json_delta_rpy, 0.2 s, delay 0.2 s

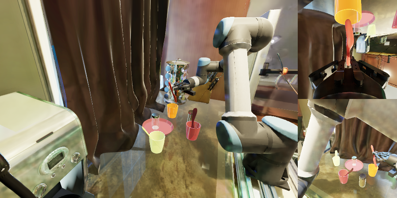R 492 -240 208, 50 86 -9, -87 50 0, 12. Camera 213 622 504, 44 -81 -39, -88 -48 1

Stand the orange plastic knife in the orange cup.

{"arm": {"position": {"x": 4.1, "y": 6.7, "z": -7.4}, "grip": 0.00}}
